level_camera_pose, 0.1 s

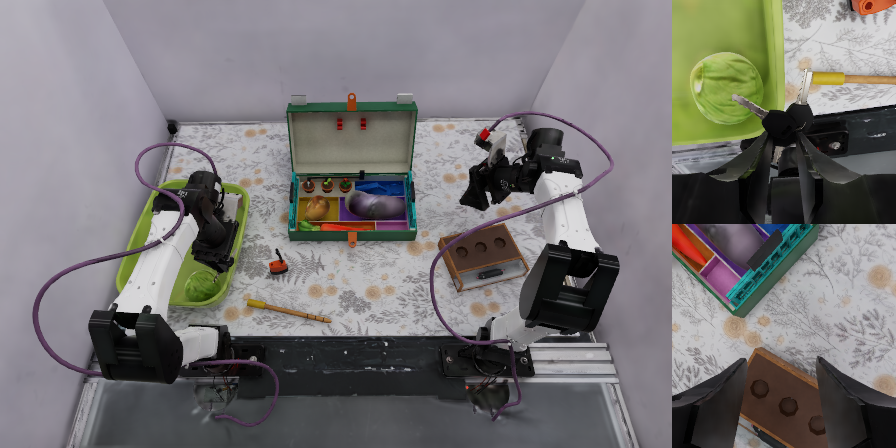R 296 781 552, -59 64 50, 72 12 69, 54. L -279 819 391, 3 99 16, 98 0 -18, 20. Camera 972, -2 86 52, 100 3 0
R574695388441564550572512569054 L430705348503599516598500482020

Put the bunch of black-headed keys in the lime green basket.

L423704356503597525600500490000
